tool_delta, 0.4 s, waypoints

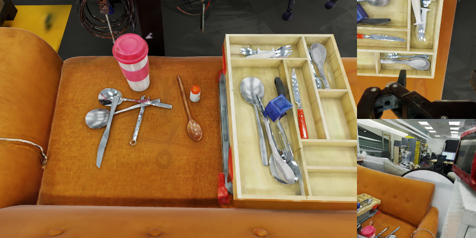R 306 271 460, 8 99 7, -2 -7 100, 86. Camera 634, 0 89 46, 100 0 0

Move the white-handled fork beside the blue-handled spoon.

done
